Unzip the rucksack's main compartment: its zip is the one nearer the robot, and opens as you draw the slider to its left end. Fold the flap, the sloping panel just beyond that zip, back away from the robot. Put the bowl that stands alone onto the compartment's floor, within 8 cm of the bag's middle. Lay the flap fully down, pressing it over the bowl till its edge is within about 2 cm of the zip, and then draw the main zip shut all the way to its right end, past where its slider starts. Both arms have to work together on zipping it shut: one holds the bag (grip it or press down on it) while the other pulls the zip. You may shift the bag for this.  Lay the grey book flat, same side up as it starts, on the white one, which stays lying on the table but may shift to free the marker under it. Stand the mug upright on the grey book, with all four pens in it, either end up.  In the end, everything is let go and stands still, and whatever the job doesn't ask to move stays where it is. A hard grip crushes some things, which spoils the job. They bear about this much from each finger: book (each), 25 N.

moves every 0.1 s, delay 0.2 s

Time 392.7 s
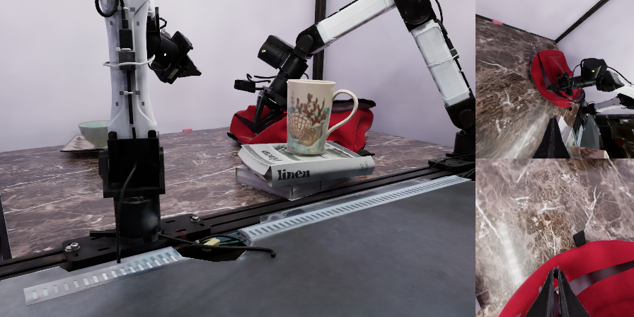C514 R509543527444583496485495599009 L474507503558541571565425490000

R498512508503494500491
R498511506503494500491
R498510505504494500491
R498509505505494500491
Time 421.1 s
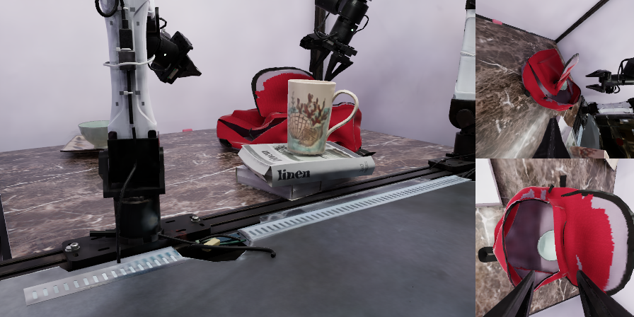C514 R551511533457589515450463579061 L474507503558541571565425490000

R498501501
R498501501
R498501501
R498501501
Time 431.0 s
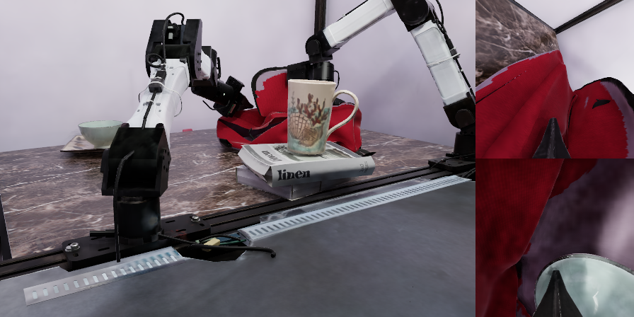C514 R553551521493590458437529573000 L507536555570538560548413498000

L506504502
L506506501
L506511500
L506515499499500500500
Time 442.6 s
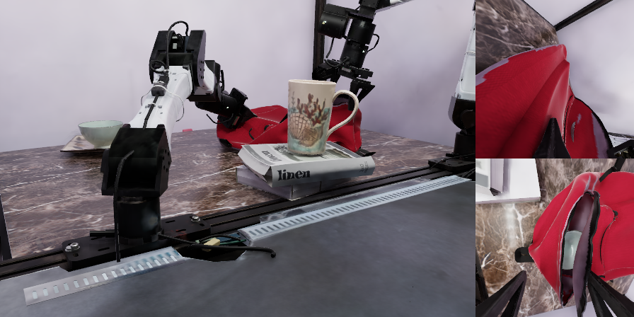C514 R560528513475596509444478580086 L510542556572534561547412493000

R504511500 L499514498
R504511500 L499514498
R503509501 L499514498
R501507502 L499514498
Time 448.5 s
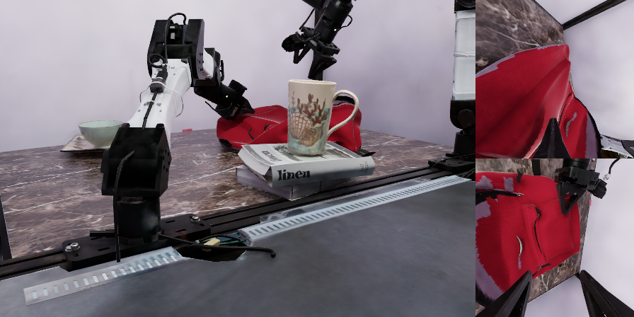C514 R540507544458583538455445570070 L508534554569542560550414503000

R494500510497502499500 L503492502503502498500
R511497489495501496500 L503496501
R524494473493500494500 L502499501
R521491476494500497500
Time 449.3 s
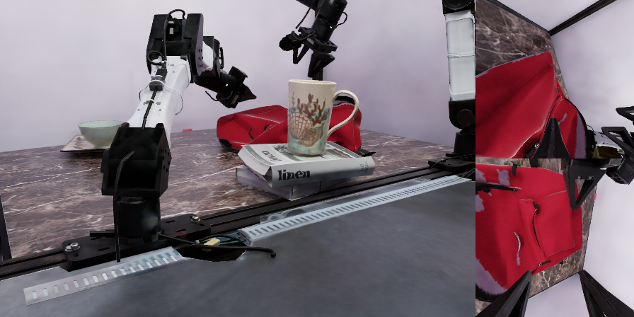C514 R543507544464587534454452575070 L509527555571536561548413495000

R510504478494498498500 L500510500
R508503481495498498500 L499510500
R508504481495498498500 L499510500
R507502482496498499500 L499509500
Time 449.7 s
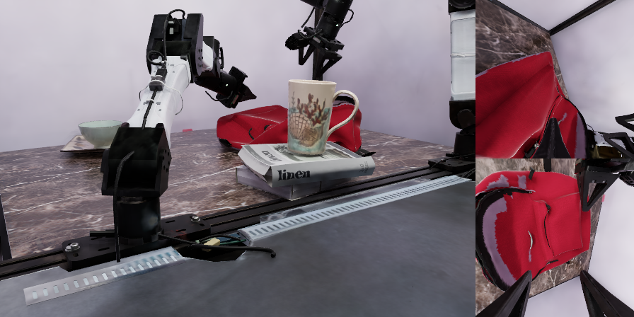C514 R546508539467590529451458576070 L509527555571536561548413495000

R506502483496499499500 L500509499
R506501483496499499500 L500509499
R506501484496499499500 L500508499
R506501486496499499500 L500507500
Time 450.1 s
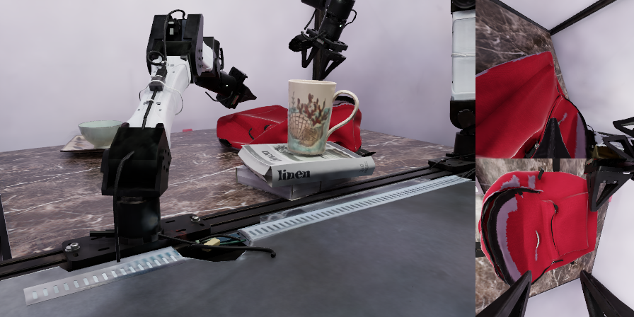C514 R548509536469591526450461577070 L509528555571536561548413496000

R505501488497499500500 L500505500
R503500490 L500504499
R501500491
R500499492
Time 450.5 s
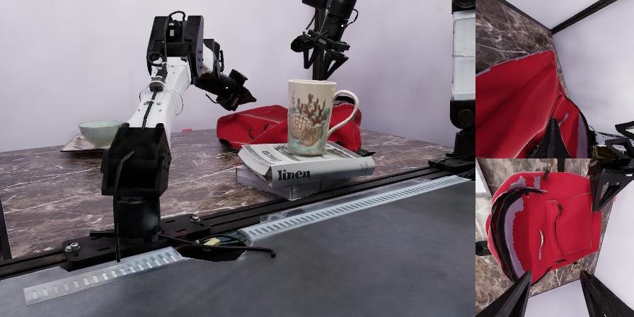C514 R549510535470592524449463578070 L509530555571537561548413497000

R500499492
R500499493
R500499495 L499498500
R500499498 L499497500
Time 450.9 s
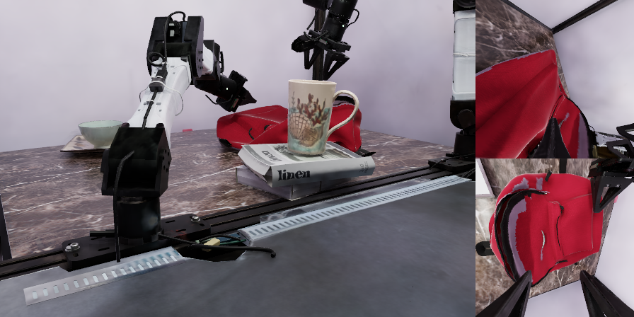C514 R549509533469592523449463578070 L509530555571537560548413497000

L500497500
L500496500
L500497500
L499497500
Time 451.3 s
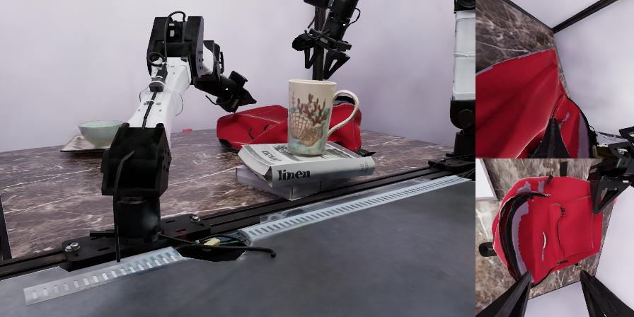C514 R549509533468592523449463578070 L509531555571537560548413497000

L500497500
R502496493505504505500 L487502504500497504500
R504490485510508511500 L474507507498495507500
R508499477514507515500 L467507511499494508500
R505503479516506518500 L463503515501494508500
R501510488516505517500 L465504516502494507500
R500518497510503508500 L467508519503494506500
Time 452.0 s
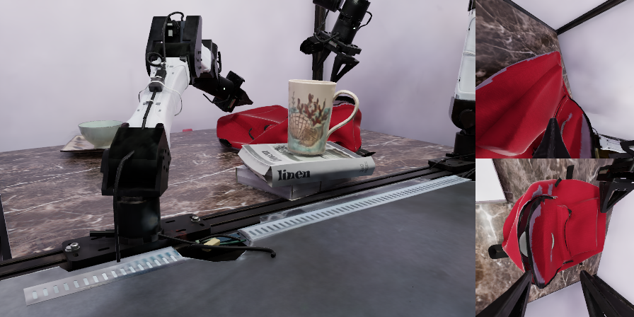C514 R555512522463588528452456576070 L504529556567540563552415499000

R501523503505501500500 L469509521505494505500
R499516507503501498500 L477507517505496504500
R497508508503501499500 L482510514506497503500
R494502508503501501500 L488511512507498501500
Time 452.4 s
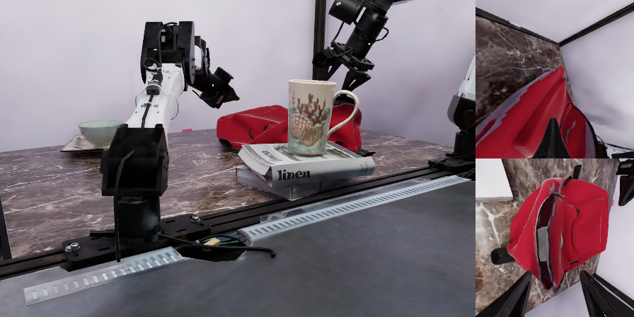C514 R559520518462587532453452574070 L495530562562540568555416499000

R487499513504499502500 L493517510506499501500
R480499518504497503500 L495528507503500501500
R479500523503497501500 L495535504499500501500
R479500525503498500500 L495537502
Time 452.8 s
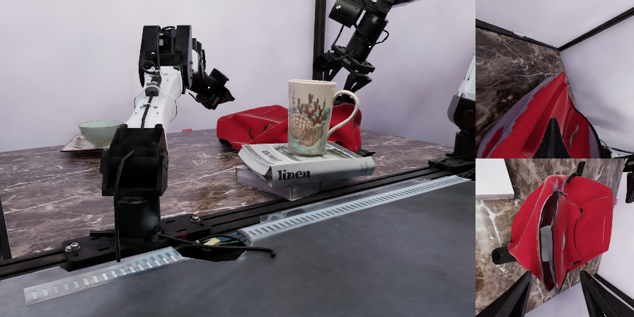C514 R558520519461587532452452573070 L493531563561537570555417496000

R478492528502498500500 L495534501498500501500
R476485529503498501500 L495531501
R473479532503498502500 L495522503
R475478533503499501500 L495517503
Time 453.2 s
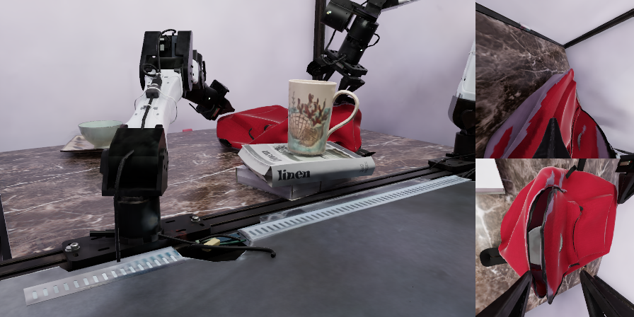C514 R554521525463588532451453573070 L493539563561540569555417500000

R474477535504499501500 L495512503
R472476538505499502500 L495510503
R480484529504499501500 L495511503
R479486530505499502500 L495511502
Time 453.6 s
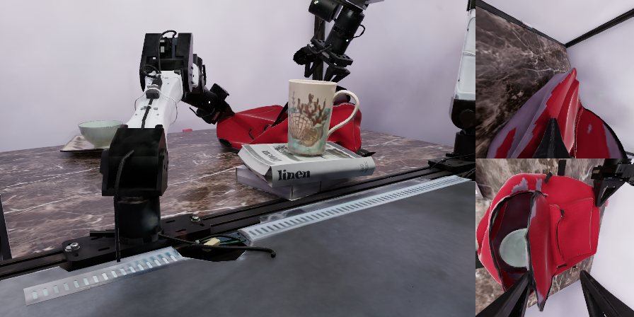C514 R546514533461586533452450572070 L493540563561540569555417499000

R477486532505499503500 L495510502
R477487531505500504500 L495511501
R475488535506500504500 L496511501
R474491535506500505500 L496510500497498501500
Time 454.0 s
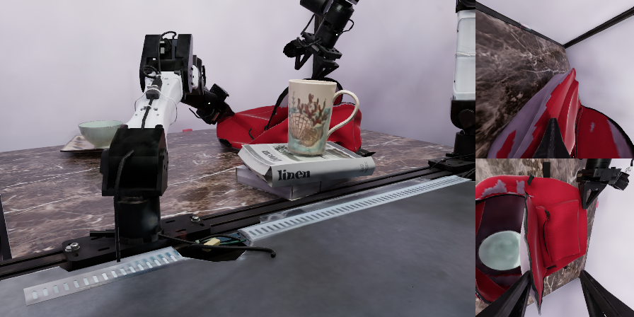C514 R541510540459584536454448571070 L493540563562538569555417496000

R475495537504501503500 L497510500496498501500
R480501537502503500500 L497510499496498501500
R496500517499503498500 L497509499496498501500
R513497497496502495500 L497509499496498501500
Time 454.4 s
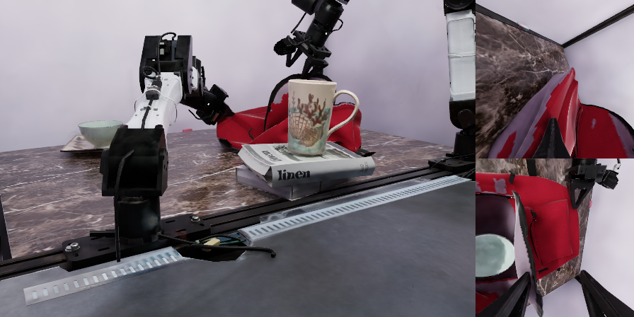C514 R535510547459583537455446572070 L493540564562537569555416495000

R526495481494501493500 L497509499496498501500
R523491484495501495500 L497509499496498501500
R520490481495500497500 L497508499496498501500
R516494479495499498500 L497509499497498501500
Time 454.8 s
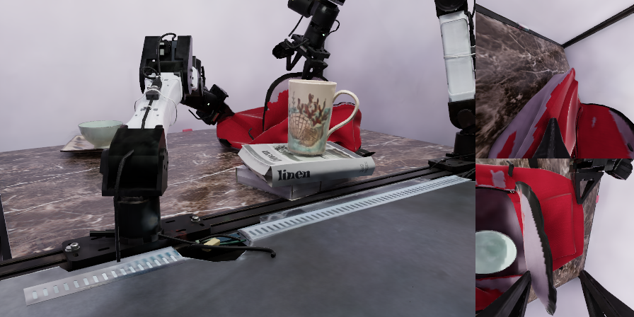C514 R541511545466588533453453575070 L493540564562537569555416495000

R514498478494498498500 L497508499497498501500
R510501482495499498500 L498508499497499501500
R509502486496499498500 L498508499497499501500
R508503488497499498500 L498507500
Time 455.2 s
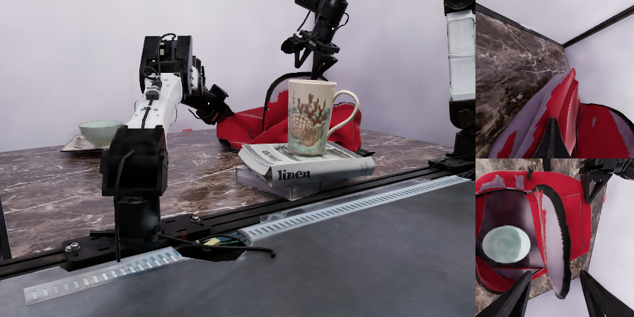C514 R544510539467590529451458576070 L493540563562537569555417496000

R508503489497499498500 L498507500
R508502490497499498500 L498507500
R506500491 L498507500
R507501491498499498500 L498507500
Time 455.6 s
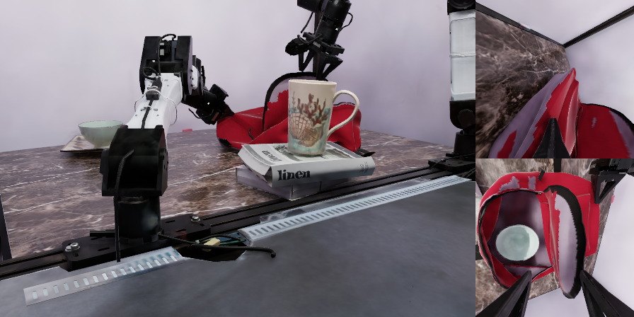C514 R546511536469592525449462577070 L493540564562538569555417496000

R507502490 L499506500
R505501492498499499500 L498506499
R504500495 L498506499
R502498498 L498507499
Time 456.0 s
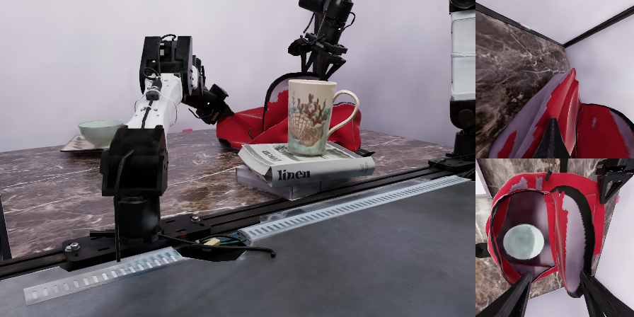C514 R548512534471593523448464577070 L493540564562538569555417496000

R501498499 L499507499
R501498500 L499507499
R501498500 L499507499
R500498500 L499507499
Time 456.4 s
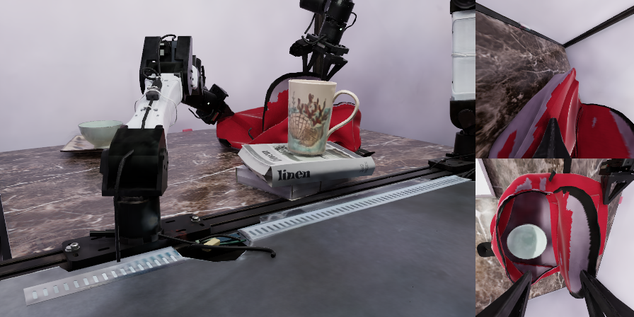C514 R548512533471593522447465578070 L493540564562538569555417496000

L499507499
L498507499
L498506499
L498507499
L499506499
L499506499
L499506499
R488509498496498506491 L499506499
R476518495493496512491 L498506499
R472520495492496513482 L498506499
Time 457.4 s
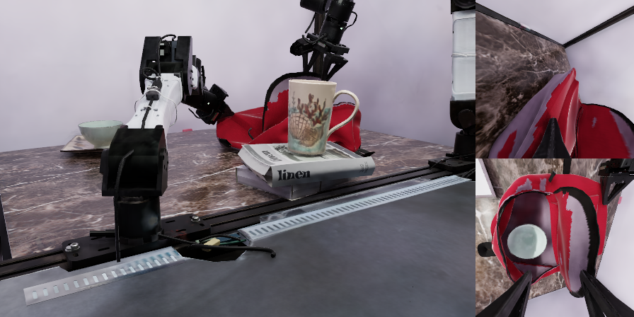C514 R548512533470593522447465578067 L493540564562538569555417496000

R479526498491497512482 L499507499
R486529502491498511482 L499507499
R494531505492499508482 L499506499
R498533508494499504482 L498506499
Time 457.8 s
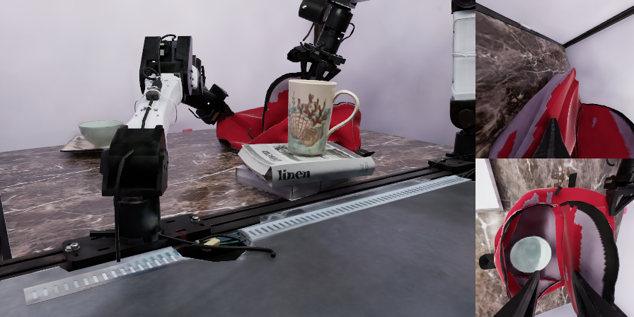C514 R545523529464593509447471580040 L493540564562538569555417496000

R496531509496498502482 L498506499
R494537510497497500482 L499507499
R495545511496497498484 L499506499
R495547512497498497488 L499507499
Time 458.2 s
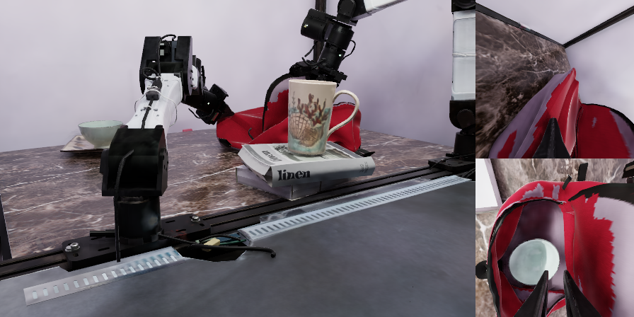C514 R547530530463593505448475582017 L493540564562538569555417496000

R495543512498499498491 L499506499
R487533516502499503500 L498506499
R479526521505500508500 L498506499
R474517527510503514500 L499507499
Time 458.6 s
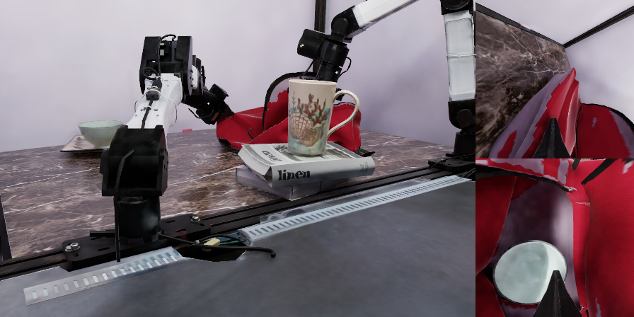C514 R547542531467594502448480583000 L493540564562538569555417496000

R473509532513505519500 L499506499
R479504530515507518500 L499506499
R484498530517509518500 L499506499
R496500519513507511500 L499506499
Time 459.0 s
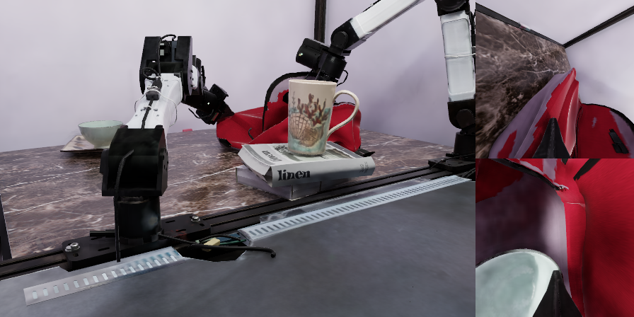C514 R542548535458590508452470582000 L493540564562538569555417496000

R506505508509504505500 L499506499
R504503506506503502500 L498506499
R502502507505502502500 L499507499
R509500499501501498500 L499507499
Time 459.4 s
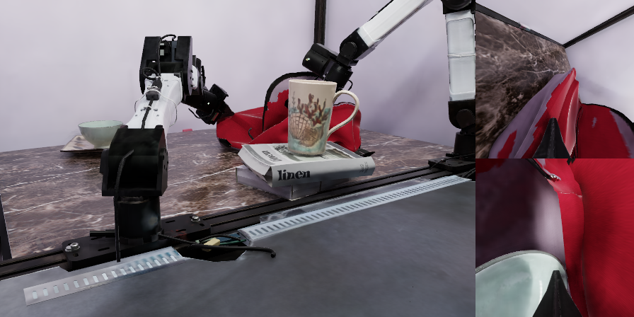C514 R544551536454587516457462582000 L493540564562538569555417496000

R520501489498500495500 L498506499
R531503480494499491500 L499507499
R531506479494499490500 L499506499
R528496482490498484500 L499506499
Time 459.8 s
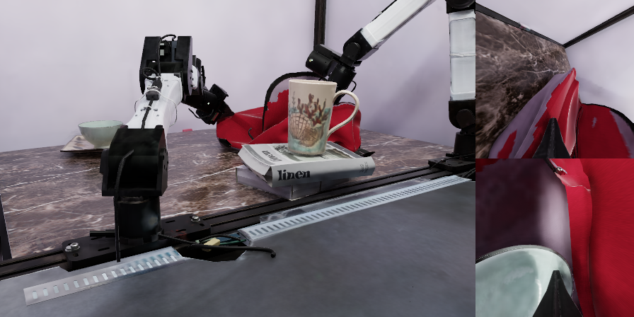C514 R548549534456588515456464582000 L493540564562538569555417496000

R529486482487497478500 L498507499
R532473481487497475500 L497507499
R532468482489498475500 L497507500
R523460488496498481500 L497506499
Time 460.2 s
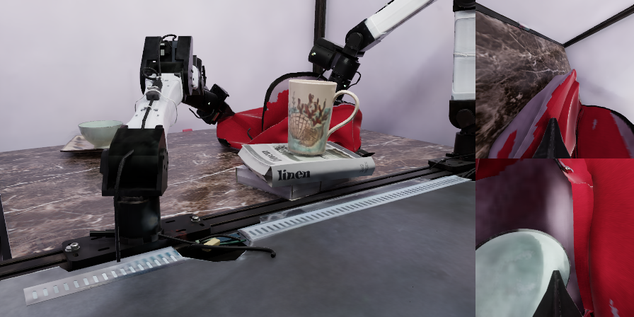C514 R551543532464593510453473584000 L493540564562538569555417496000

R514450495502498487500 L497506499
R498442505507498496540 L497507499
R487438512510499502540 L497507499
R478438520512500507540 L497506499
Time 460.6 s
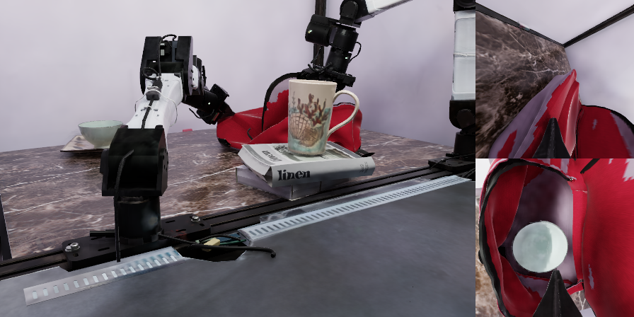C514 R553526530473596509449478583010 L493540564562538569555417496000

R471440526513501509518 L497506499
R479464520509501504513 L497506499
R488489513505500499500 L497506499
R498508506501500495500 L497506499
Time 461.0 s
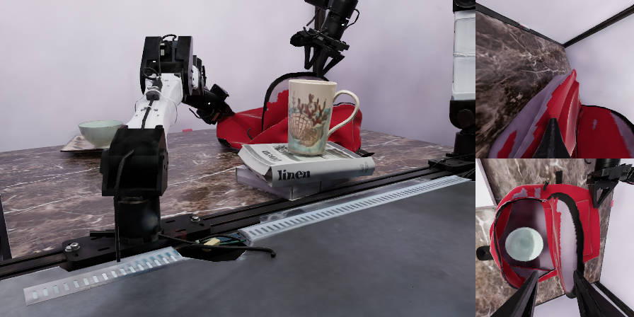C514 R545504537460589521454461580055 L493540564562538569555417496000

R499511504500500495500 L497506499
R497508504501499496500 L497507499
R497507505501499497500 L497507499
R496505505 L497507499
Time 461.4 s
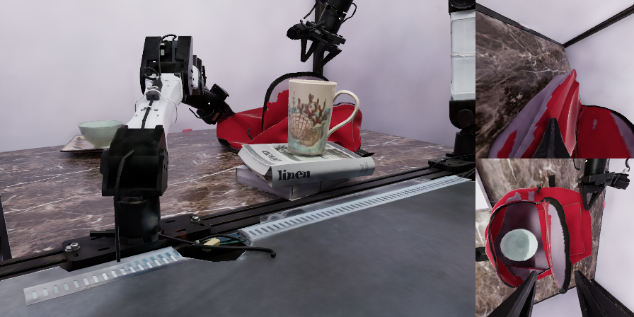C514 R545505537462590520454462580056 L493540564562538569555417496000

R497500503 L497506499
R498497502 L497506499
R499497501 L497506499
L497507499
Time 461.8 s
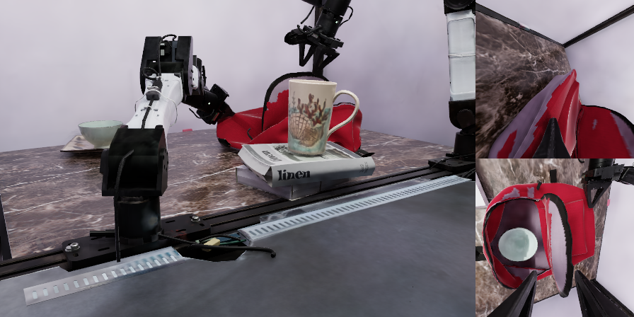C514 R545507538464591520453463580056 L493540564562538569555417496000

L497506499
L497506499
L497506499
L497506499
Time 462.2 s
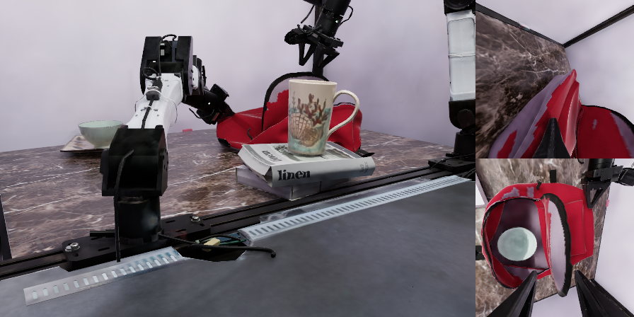C514 R545507538464591521452463580056 L493540564562538569555417496000

L497507499
L497506499
L497507499
L497506499
L497506499
R495504491495499503491 L497507499
R491509481490497505491 L497507499
R492522479489496505482 L497506499
R496534479490496503482 L497507499
R498541485492497502482 L497506499
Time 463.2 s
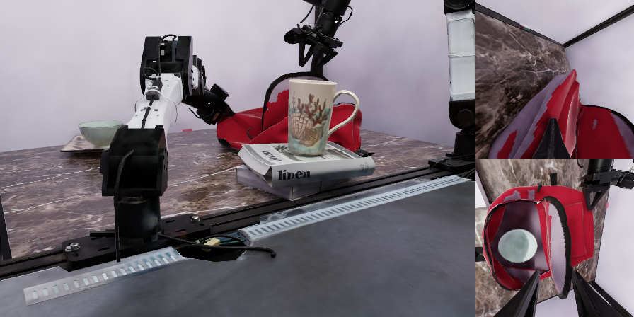C514 R543508536462591516451465580043 L493540564562538569556417496000

R497539491495498503482 L497506499
R496538493495498503482 L497506499
R498539494495498502485 L497507499
R499537495494498501489 L497506499
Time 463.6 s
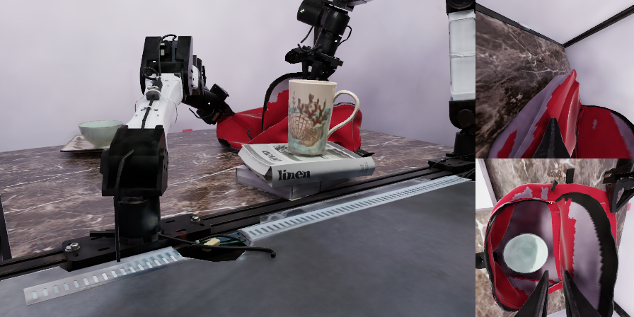C514 R544523533465593510448472581015 L493540564562538569556417496000

R500538496493497500491 L497506499
R501540498493498499500 L497506499
R502545499492498497500 L497507499
R504544500493500496500 L497506499
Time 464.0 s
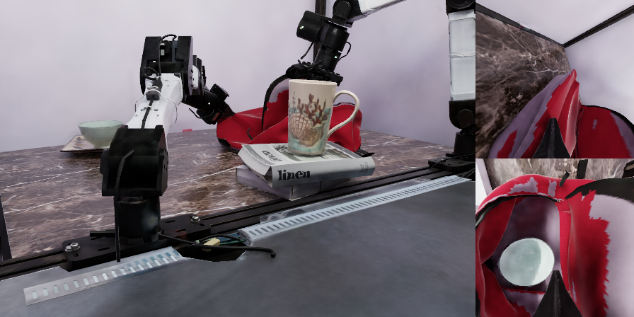C514 R544532531464593506446474580000 L493540564562538569556417496000

R505539501494501497500 L497506499
R504533500495501498500 L497506499
R503530500496500499500 L497506499
R507531498495500497500 L497506499
